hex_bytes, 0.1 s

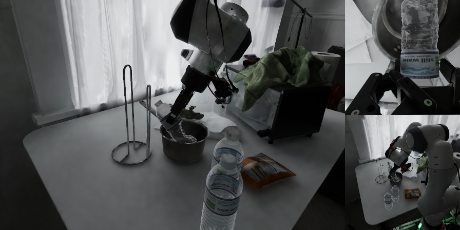R 13 300 603, -43 90 -1, -24 -13 -96, 67. Camera 412, 2 43 90, 100 -4 0

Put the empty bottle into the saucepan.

8008037F9800800800012
